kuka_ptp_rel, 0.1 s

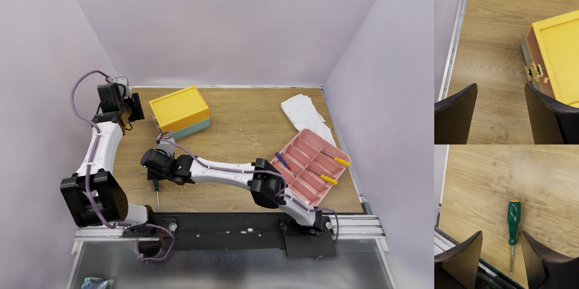R joints 74 136 119 -28 20 56, 200 284 105, 51 54 -67, 29 -84 -46, 49. L joints 11 83 69 -21 0 0, 414 385 208, 80 15 -58, 18 -98 0, 60. Camera -111 44 854, 50 -1 -87, -1 -100 0

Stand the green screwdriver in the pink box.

R: PTP_REL {A1 0.15, A2 1.03, A3 1.40, A4 -0.28, A5 0.18, A6 0.49}
R: GRIP(49.8)
L: GRIP(59.7)
